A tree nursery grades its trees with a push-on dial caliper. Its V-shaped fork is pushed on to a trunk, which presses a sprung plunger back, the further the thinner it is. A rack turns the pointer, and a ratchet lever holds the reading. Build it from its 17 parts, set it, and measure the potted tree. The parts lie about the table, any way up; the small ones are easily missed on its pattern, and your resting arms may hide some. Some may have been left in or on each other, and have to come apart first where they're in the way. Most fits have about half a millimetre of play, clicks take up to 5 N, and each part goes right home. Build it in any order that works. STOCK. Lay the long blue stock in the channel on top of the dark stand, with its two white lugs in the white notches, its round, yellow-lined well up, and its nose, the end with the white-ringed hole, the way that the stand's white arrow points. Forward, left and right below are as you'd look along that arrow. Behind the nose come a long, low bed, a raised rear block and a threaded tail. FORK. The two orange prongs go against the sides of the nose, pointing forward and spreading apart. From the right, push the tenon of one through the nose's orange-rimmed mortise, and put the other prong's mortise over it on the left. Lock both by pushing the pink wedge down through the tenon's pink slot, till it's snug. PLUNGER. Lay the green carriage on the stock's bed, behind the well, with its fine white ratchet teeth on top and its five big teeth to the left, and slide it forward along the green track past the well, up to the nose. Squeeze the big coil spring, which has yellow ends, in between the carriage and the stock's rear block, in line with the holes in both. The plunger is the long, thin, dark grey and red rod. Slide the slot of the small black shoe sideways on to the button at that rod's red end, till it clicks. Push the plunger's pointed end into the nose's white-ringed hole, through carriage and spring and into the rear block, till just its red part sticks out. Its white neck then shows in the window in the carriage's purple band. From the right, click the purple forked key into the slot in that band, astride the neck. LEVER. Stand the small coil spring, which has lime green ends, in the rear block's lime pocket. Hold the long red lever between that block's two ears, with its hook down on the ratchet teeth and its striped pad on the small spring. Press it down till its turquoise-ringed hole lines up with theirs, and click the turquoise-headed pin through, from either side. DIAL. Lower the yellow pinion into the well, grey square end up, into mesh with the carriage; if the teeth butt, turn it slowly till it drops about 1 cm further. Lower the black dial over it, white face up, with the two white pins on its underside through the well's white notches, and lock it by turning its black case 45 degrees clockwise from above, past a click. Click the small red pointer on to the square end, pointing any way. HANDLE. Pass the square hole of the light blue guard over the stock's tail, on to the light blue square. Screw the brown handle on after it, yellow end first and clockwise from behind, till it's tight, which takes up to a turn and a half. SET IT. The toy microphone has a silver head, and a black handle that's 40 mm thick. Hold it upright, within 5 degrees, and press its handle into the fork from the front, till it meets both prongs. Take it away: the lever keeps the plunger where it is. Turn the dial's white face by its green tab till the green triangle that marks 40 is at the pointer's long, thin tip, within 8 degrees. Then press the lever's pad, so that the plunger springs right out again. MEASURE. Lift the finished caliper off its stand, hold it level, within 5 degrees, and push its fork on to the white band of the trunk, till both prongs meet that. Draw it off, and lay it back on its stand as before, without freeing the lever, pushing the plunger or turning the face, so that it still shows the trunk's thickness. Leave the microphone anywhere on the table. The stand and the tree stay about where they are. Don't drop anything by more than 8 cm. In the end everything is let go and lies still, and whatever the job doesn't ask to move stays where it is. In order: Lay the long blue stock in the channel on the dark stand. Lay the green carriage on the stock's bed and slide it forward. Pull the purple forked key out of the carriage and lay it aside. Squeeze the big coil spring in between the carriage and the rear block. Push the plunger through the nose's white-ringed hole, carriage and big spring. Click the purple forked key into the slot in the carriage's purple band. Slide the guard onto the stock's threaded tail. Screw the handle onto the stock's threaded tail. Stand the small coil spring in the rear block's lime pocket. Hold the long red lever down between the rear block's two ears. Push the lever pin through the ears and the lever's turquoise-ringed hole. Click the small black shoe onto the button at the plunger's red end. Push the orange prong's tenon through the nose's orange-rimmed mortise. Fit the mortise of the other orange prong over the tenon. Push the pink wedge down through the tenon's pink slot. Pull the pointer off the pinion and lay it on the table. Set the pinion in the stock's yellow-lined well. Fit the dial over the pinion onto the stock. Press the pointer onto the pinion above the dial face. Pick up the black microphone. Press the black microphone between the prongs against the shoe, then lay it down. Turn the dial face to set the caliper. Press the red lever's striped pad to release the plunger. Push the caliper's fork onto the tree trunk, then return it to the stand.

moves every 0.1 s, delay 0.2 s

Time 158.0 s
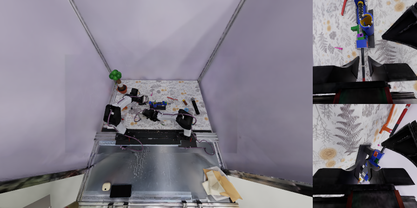C560 R485726359471571564472430566024 L471720378576563513497525403028

L472494492500504499500
L480493492500504498500
L485493494500504498500
L488494495500503497500
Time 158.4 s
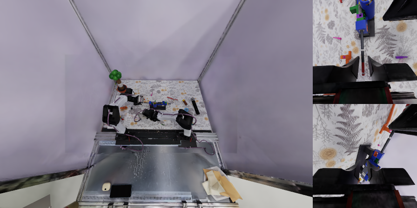C560 R485726359471571564472430566024 L459721379575565514497524403028

L490495496499502497500
L492497497499501497500
L495498497498501497500
L496499497498501497500
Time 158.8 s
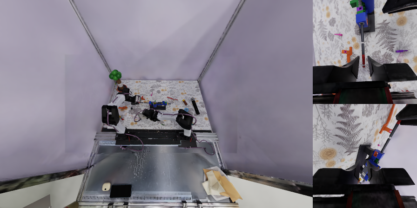C560 R485726359471571564472430566024 L453719379574565515497526404028

L496499497498500496500
L495499498498500496500
L497499497498500496500
L500500496497501496500
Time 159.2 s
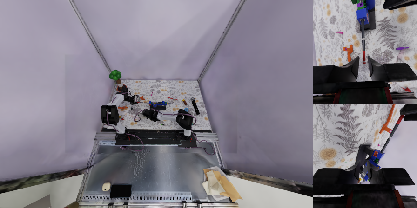C560 R485726359471571564472430566024 L450719380574565516497527404028

L504500496497501496500
L505500496497501496500
L505499496498501496500
L505499496498501496500
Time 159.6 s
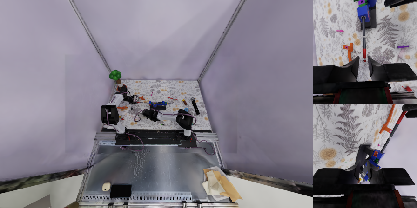C560 R485726359471571564472430566024 L449719380574565517498527404028

L504500496498501497500
L502500497
L501501498
hold
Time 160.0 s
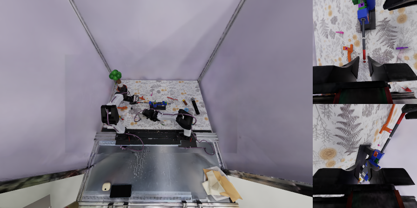C560 R485726359471571564472430566024 L450718380576564516498526404028

hold
hold
hold
L501502501500500499500
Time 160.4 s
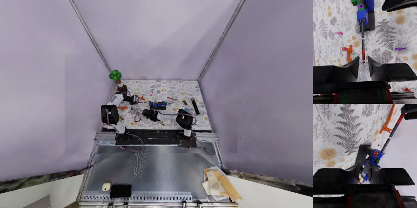C560 R485726359471571564472430566024 L450719379576563515498525403028

L502503500500501498500
L502503500
L502503500
L501502499
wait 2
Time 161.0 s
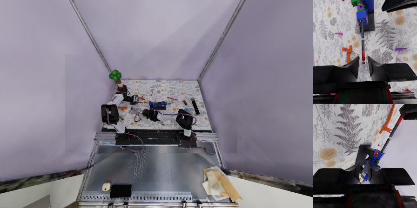C560 R485726359471571564472430566024 L450719379577562514497525403028

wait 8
L500501499500500500472
L500501500500500500472
L500500500500500500483
L500500500500500500493
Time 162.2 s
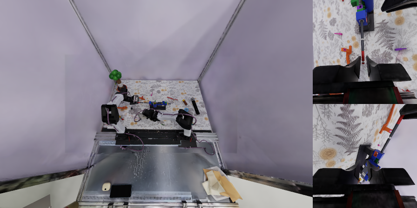C560 R485726359471571564472430566024 L451719379578562514497525403018

L500500500500500500493
L500500500500500500493
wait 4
L502499500
L504497500
L507497500
L509496501
L512496501
L515496501
L513496501
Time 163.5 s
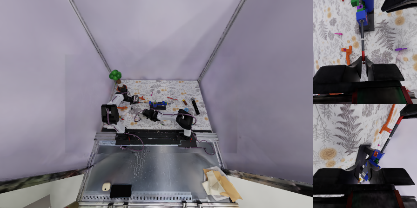C560 R485726359471571564472430566024 L451719379578562514497525403009

L513496500
L513495499
L516495498
L516495498
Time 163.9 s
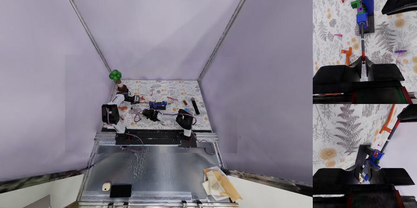C560 R485726359471571564472430566024 L453720379578561514498524403009

L516495498
L516495499
L516495499
L516495499501503499493
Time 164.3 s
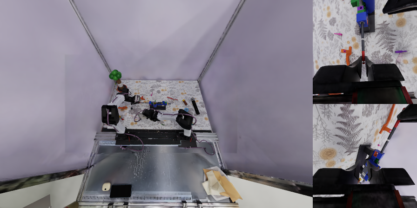C560 R485726359471571564472430566024 L453720379576563515499524403009

L516495499501503499493
L516495499501503498493
L516494499501503498493
L516495499501503498493
L516494499501503498493
L516495499501503498493
L516495499501503498493
L516494499501503498493
L516494499501503498493
L514494499
L512495499501502499493
L511495499
L510494499
L509494499
L508494500501501500493
L508495499
L507495499
L506494500
L505495500501501501493
L504495499
L503495499
L503494500501500502493
L502494499
L502495499
L502495499
L502495499
L502495500
L502495500
L502495500
L502495500
L501496500
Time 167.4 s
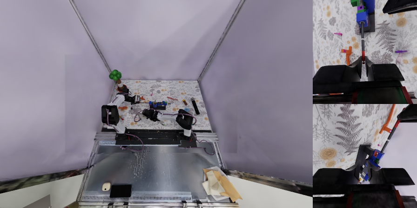C560 R485726359471571564472430566024 L453720379575564515499525403009

L501496500
L500497501
L500497501
L500496502
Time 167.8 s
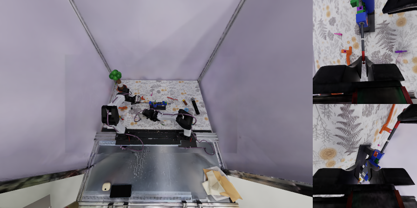C560 R485726359471571564472430566024 L453719379575565516498525403009

L500497502
L499497502
L500498501
L500498501
L500498501
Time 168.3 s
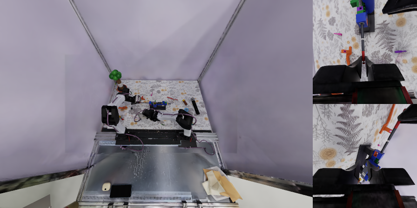C560 R485726359471571564472430566024 L453719379574565515498525403009

L500498501
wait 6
L502498501
L504498501
L507498502
L510498502
L513498502
L515498503
L516498503
L518499502
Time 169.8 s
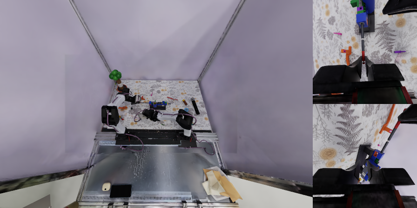C560 R485726359471571564472430566024 L454719379574566516499524403009

L520499501502502498493
L519499500502502498493
L515499500502502498493
L513500500501502498493
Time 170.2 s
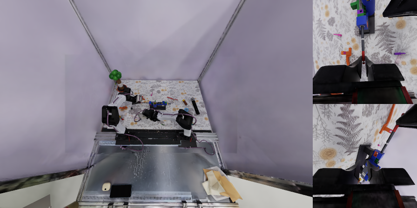C560 R485726359471571564472430566024 L456719379573567515499524403009

L513500500501502497493
L513500500501502497493
L513500500502502497493
L513500500502502497493
L511501500501502497493
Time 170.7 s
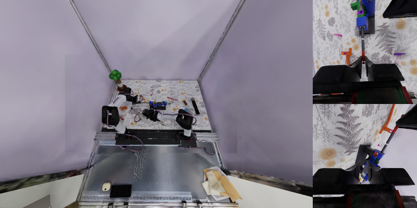C560 R485726359471571564472430566024 L457719379573567516499524403009

L504502500
hold
hold
hold
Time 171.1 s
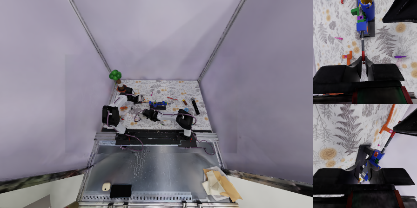C560 R485726359471571564472430566024 L460718379574566515498525403009

L498501500
L498501500
hold
hold
